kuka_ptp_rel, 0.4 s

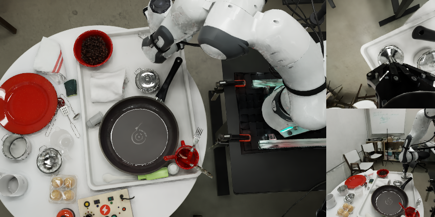R joints -28 46 -9 -122 23 166 -35, 401 -342 65, -2 -1 -100, 37 93 -2, 2. Camera 444 244 1497, -2 -22 -98, -100 8 0

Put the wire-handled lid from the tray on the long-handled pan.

PTP_REL {A1 -0.43, A2 0.90, A3 0.45, A4 0.31, A5 0.02, A6 0.65, A7 -0.11}
GRIP(0.0)
